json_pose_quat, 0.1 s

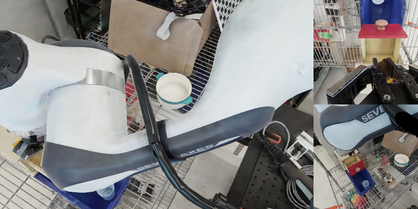R 727 303 312, 28 -9 -95, -1 100 -10, 22. Camera 393 402 847, 29 -45 -84, -84 -54 0
{"arm": {"position": [0.727, 0.303, 0.312], "rotation": [0.143, -0.013, 0.988, -0.048], "gripper": 0.022}}

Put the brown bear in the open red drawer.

{"arm": {"position": [0.735, 0.298, 0.314], "rotation": [0.133, -0.027, 0.989, -0.051], "gripper": 0.000}}
